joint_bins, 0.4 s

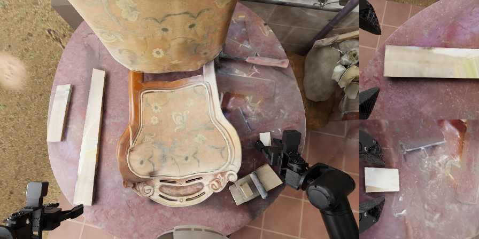R joints 18 -42 -7 -124 -70 62 -32, 367 -331 7, 50 2 -86, 4 -100 0, 63. L joints -5 135 -72 -138 103 8 5, 102 482 101, 8 0 -100, -3 -100 -1, 92. Camera 302 5 890, 18 6 -98, 1 -100 -6

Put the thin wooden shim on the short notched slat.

129 128 126 127 126 129 127 164 128 128 128 128 128 128 128 255
